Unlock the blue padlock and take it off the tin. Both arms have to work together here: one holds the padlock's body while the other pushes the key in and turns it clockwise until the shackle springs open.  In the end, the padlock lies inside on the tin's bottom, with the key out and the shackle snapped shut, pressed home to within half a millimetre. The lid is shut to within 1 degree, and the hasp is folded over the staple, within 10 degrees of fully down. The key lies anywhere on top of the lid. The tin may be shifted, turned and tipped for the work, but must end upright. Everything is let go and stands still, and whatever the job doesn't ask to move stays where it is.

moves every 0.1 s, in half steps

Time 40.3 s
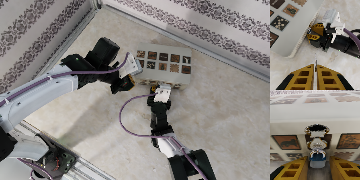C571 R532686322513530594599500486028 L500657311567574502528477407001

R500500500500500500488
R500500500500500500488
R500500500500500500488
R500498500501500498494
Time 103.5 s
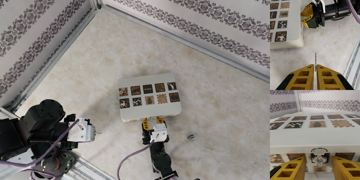C571 R520677285488516598599500512037 L468651265571570502502500400001

R501506498
R501506498
hold
hold
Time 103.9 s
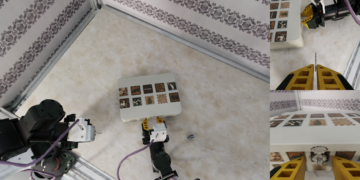C571 R520678285488518598599499512037 L468651265571570502502500400001

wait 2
R501500498499500502495
R501500498499500502495
R501500498499500502495
R500498500499500502495
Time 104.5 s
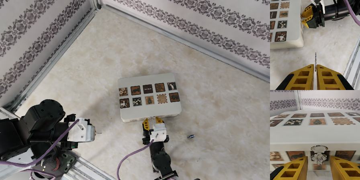C571 R520678285488518598599499512030 L468651265571570502502500400001

R500498500500500500495
R498498499502500501495
R498496499502500501495
R500496500502500501495
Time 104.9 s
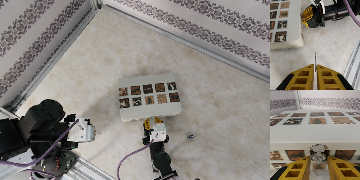C571 R520678285488519597599499512023 L468651265571570502502500400001

R500496500502500501495
R500496500502500501495
R500496500502500501495
R500496500502500501508
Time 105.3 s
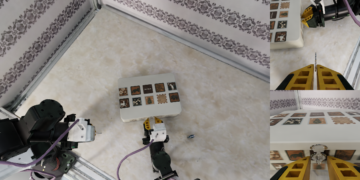C571 R520678285488519597599499512023 L468651265571570502502500400001

R500496500
R500496500
R500496500
R500496500
R500496500
R500496500
R500496500
R500496500
R500496500
R500496500
R500496500
hold
R500494500487500499500
R500492500472500496500
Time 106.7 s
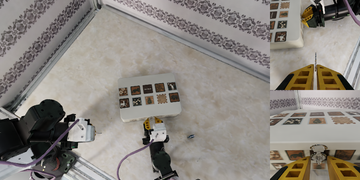C571 R520678285488521597599499512023 L468651265571570502502500400001

R498494499458500495500
R498500499449500494500
R498512499445500494500
R501524491439500492500
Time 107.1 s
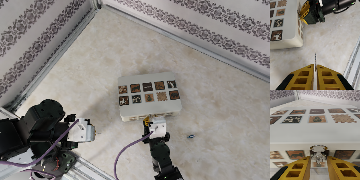C571 R520675286489538592599499512023 L468651265571570502502500400001

R502526485436500493500
R503522480436500493500
R506516480439500492500
R505510477439500492500
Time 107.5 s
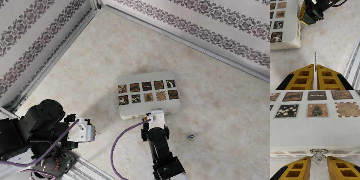C571 R519677286491562578599499512023 L468651265571570502502500400001

R506506475440500493500
R507502474440500493500
R509508470439500492500
R510518466434500492500
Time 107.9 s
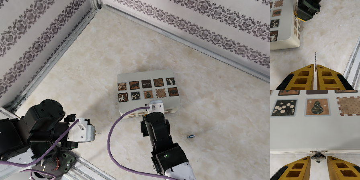C571 R519673287492577564599499513023 L468651265571570502502500400001

R507530462445500494500
R509534459457500494500
R509530459470500495500
R507520469479500496500
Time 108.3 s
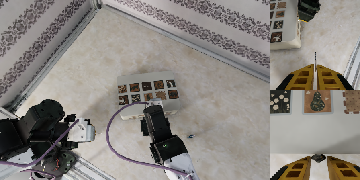C571 R519677284494586551599500513023 L468651265571570502502500400001

R504510482485502498500
R505508484487502499500
R505506489489502498500
R504506490492500497500
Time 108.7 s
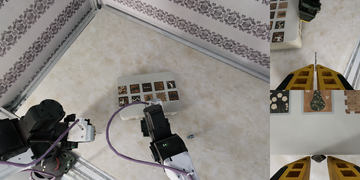C571 R520677283494587548599500513023 L468651265571570502502500400001

R504506490494500499500
R504508493
R504508493
R504508493
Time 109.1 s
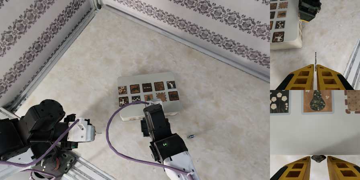C571 R520677283494588547599500513023 L468651265571570502502500400001

R503508495
R503506495
R502506497
R500504496
hold
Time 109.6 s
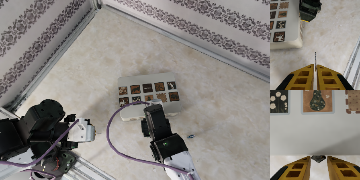C571 R520677282494588546599500513023 L468651265571570502502500400001

hold
hold
R501502498500500500514
R501502498500500500511
R501502498500500500506
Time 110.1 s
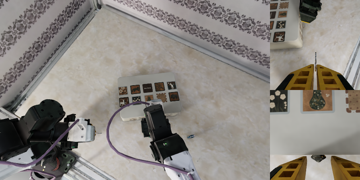C571 R520677282494589546599500513034 L468651265571570502502500400001

hold
hold
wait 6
R499500502513500501500
R498498503527500503500
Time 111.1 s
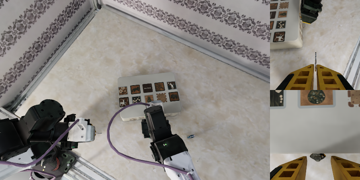C571 R521681280495589545599499513034 L468651265571570502502500400001

R497490508542500505500
R493460526559500508500
R486434545574500511500
R482426555578500511500
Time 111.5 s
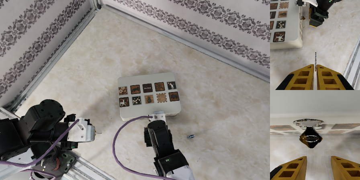C571 R523686276493582557599500512034 L468651265571570502502500400001

R481428554579500509500
R483426553579500509500
R484422552581500510500
R484418552582502511500
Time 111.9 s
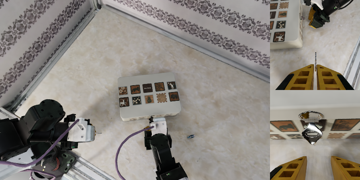C571 R522686278490565576599500513034 L468651265571570502502500400001

R484420549582502509500
R483430542579502509500
R487430536579502509500
R489424533581502510500
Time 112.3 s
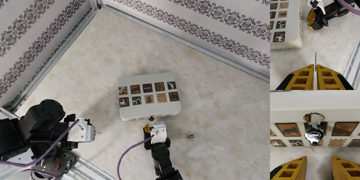C571 R522687280488543589599499513034 L468651265571570502502500400001

R488416530567502509500
R489412526553502510500
R489410521542502508500
R492432514530502505500
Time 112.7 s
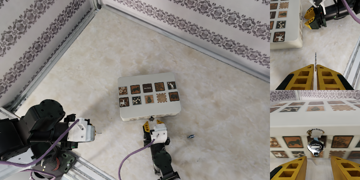C571 R521682283487527596599500513034 L468651265571570502502500400001

R494450510522504502500
R495460508518502502500
R496466507515502502500
R499474506511502502500
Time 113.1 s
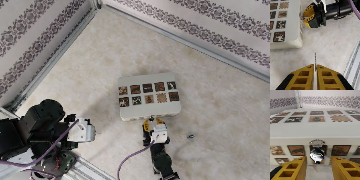C571 R520677283488520597599499513034 L468651265571570502502500400001

R498484503506502501500
R498492503
R499496502
hold
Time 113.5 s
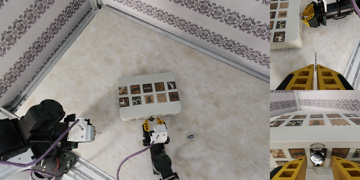C571 R520676283488518598599499512034 L468651265571570502502500400001

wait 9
R499498502500500500495
R499498502500500500495
R499498502500500500495
R500500500500500500495
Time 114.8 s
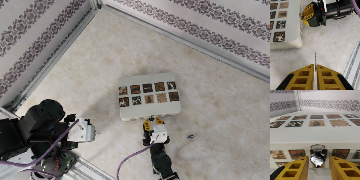C571 R520676284488518598599499512029 L468651265571570502502500400001

R500500500500500500495
R500500500500500500495
R500500500500500500495
R500500500500500500495
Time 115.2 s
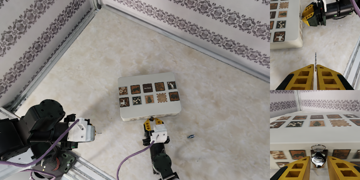C571 R520676284488518598599499512023 L468651265571570502502500400001

R500500500500500500495
R500500500500500500495
R500500500500500500508
hold
